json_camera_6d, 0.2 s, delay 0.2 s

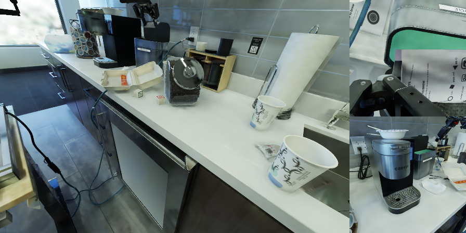R -140 -532 782, 18 48 86, -91 -25 33, 69. Camera 298, 9 -83 -55
{"arm": {"position": [-0.140, -0.532, 0.782], "rotation": [-0.378, 0.837, -0.395, -0.909, -0.254, 0.331], "gripper": 0.069}}

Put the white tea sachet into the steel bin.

{"arm": {"position": [-0.151, -0.551, 0.837], "rotation": [-0.486, 0.816, -0.313, -0.843, -0.343, 0.415], "gripper": 0.029}}
